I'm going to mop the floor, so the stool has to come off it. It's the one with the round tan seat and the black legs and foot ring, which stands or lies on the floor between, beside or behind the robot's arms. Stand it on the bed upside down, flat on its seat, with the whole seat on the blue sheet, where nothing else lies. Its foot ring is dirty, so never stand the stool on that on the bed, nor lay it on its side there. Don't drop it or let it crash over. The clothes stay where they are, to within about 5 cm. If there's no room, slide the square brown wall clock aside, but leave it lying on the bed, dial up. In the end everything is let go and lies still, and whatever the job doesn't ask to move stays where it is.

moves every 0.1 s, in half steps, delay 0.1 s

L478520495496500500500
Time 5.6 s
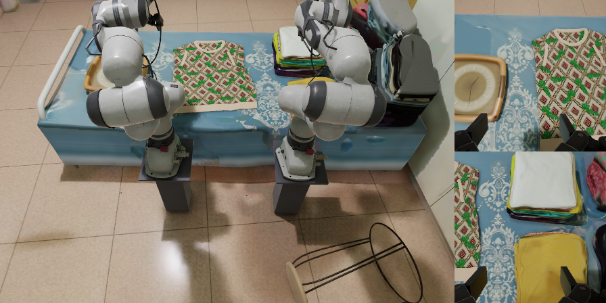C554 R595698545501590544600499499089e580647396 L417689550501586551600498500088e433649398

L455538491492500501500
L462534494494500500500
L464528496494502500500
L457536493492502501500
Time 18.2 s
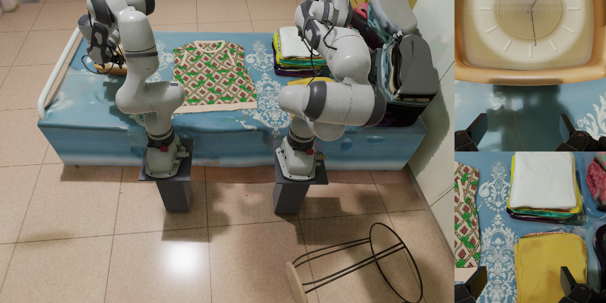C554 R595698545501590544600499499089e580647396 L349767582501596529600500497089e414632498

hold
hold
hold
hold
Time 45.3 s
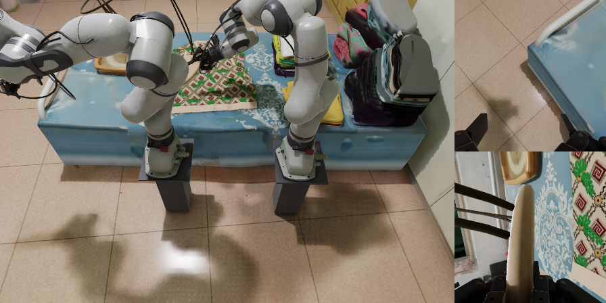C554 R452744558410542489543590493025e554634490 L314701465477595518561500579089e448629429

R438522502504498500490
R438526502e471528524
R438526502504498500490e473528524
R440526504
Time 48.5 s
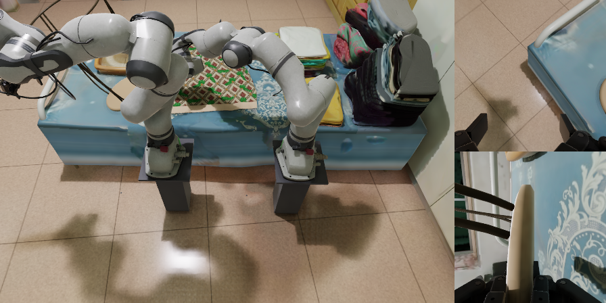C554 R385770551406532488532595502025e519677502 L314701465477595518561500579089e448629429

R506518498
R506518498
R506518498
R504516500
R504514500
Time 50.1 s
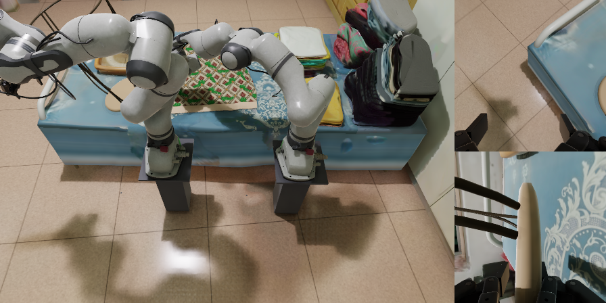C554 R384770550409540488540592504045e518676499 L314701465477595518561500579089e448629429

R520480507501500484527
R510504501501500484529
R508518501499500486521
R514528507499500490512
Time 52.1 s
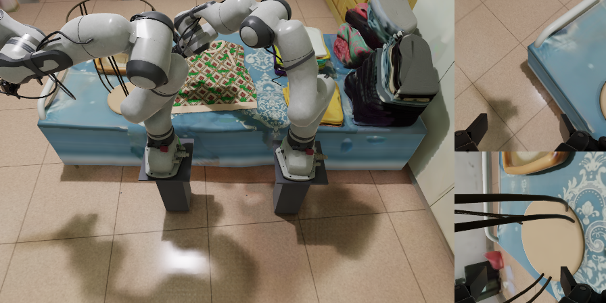C554 R413743554417555490555583506089e535645491 L314701465477595518561500579089e448629429

R510494499
R502506500
hold
R502496502
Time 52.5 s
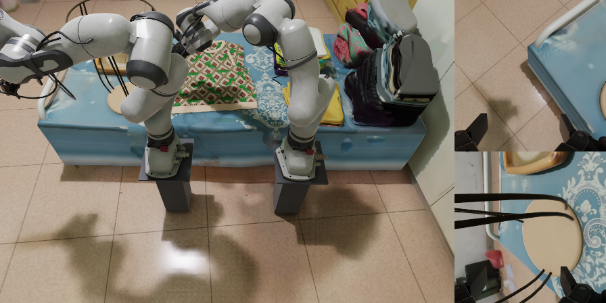C554 R415742554418556489555583505089e537643490 L314701465477595518561500579089e448629429

hold
hold
hold
hold
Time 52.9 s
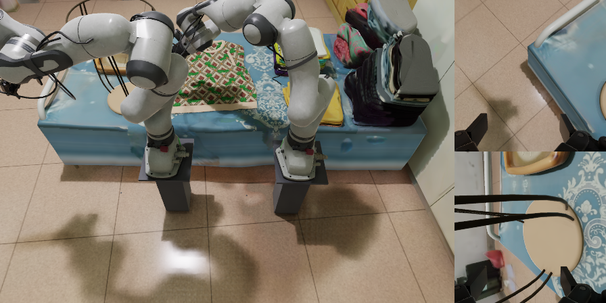C554 R415741554417555489555583505089e537643490 L314701465477595518561500579089e448629429

hold
hold
hold
hold
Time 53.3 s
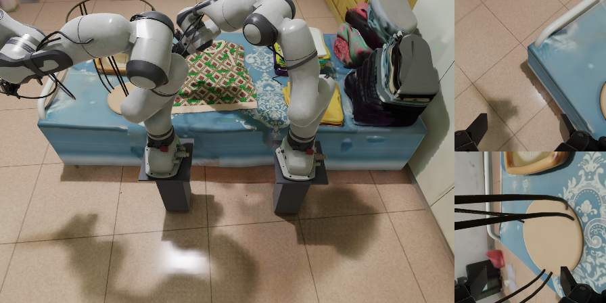C554 R415741554417555489555583505089e538642490 L314701465477595518561500579089e448629429

hold
hold
hold
hold
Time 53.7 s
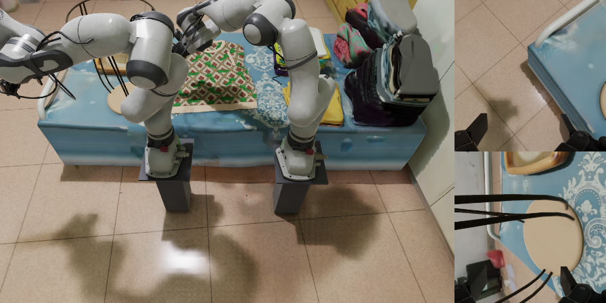C554 R415741554417555489555583505089e538642490 L314701465477595518561500579089e448629429

hold
hold
hold
hold
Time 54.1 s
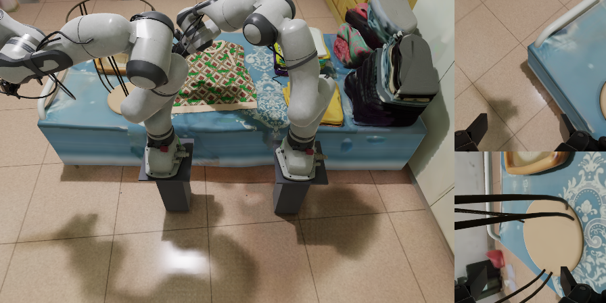C554 R415741554417555489555583505089e538642490 L314701465477595518561500579089e448629429

done
